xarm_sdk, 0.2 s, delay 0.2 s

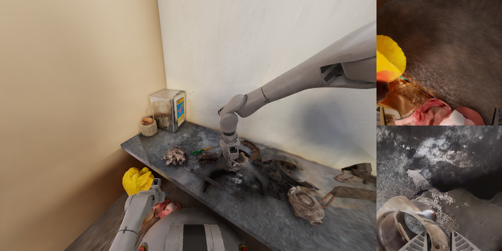R 495 -240 72, 13 -28 -95, 8 96 -28, 23. L 435 217 -237, 50 -2 -87, -1 -100 2, 119. Base. Camera 43 24 604, 84 0 -54, 0 -100 0
right.set_servo_cartesian([494.6, -239.8, 72.0, -163.8, 8.4, 177.8])
right.set_gripper_position(166)
left.set_servo_cartesian([435.2, 216.7, -237.3, 178.7, -29.9, 0.3])
left.set_gripper_position(841)
base.move(0.0, 0.0, 0.0)

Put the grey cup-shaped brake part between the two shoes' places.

right.set_servo_cartesian([494.0, -239.3, 57.8, -163.8, 8.4, 177.8])
right.set_gripper_position(0)
left.set_servo_cartesian([435.2, 216.7, -237.3, 178.7, -30.0, 0.3])
base.move(0.0, -0.1, 0.0)
